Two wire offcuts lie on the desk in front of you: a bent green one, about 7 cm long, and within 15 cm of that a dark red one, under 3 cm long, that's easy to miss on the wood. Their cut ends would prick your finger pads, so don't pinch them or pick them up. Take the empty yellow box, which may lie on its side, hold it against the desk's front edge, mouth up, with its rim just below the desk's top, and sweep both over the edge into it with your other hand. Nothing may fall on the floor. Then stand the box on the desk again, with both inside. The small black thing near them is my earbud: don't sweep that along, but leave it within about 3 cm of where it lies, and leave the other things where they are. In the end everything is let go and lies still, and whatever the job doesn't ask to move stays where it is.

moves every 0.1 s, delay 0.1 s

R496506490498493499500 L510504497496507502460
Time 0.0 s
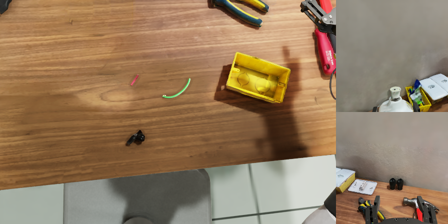C579 R576666335471526592595499530070e569694213 L421665334526525593596503472071e427692208

R492511481496486498500 L521508495492513504460
R496516477494485497500 L523510495491515506460
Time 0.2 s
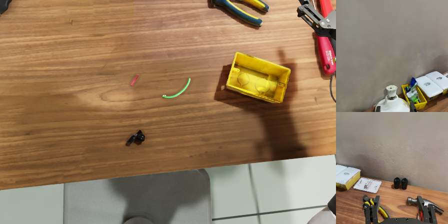C579 R574667332464527589593500538070e572694212 L424666333532529590594503466048e424691208

R495517477494485497500 L524509494491516505472
R495517477495484496500 L523509494491516505484
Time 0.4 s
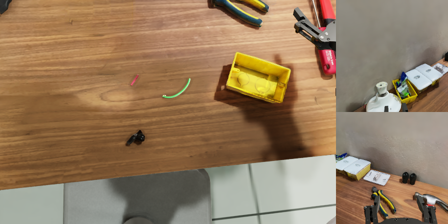C579 R572670327454531583588500548070e577692209 L429668331541537584589504455022e417688209

R494518477495484496500e538481481 L522509495491515506494
R495518477495485496500e540477480 L523510495491515506500
